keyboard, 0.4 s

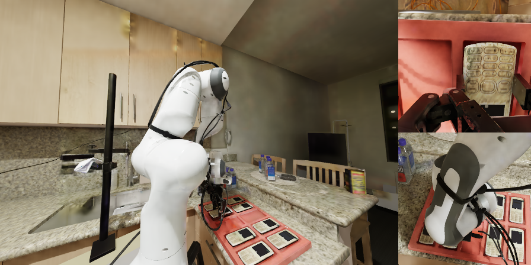R 99 421 663, 0 100 -1, -41 1 91, 55. Camera 467, 0 -5 100, 100 1 0

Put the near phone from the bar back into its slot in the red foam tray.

> r1 x14
